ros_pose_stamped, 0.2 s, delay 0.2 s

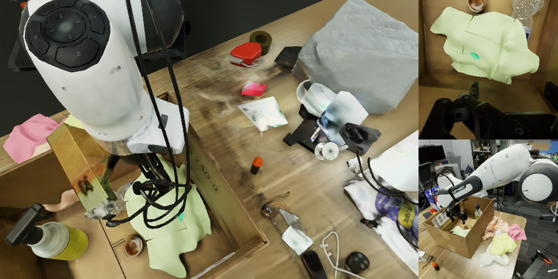R 676 248 240, -2 1 -100, -85 -53 1, 84. Camera 876 348 739, -45 3 -89, 7 100 0
pose: {position: {x: 0.6759, y: 0.2475, z: 0.2397}, orientation: {x: 0.875, y: -0.484, z: -0.011, w: 0.001}}
gripper: {position: 0.0840}

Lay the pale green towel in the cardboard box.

pose: {position: {x: 0.5718, y: 0.2364, z: 0.3434}, orientation: {x: 0.801, y: -0.598, z: -0.020, w: 0.005}}
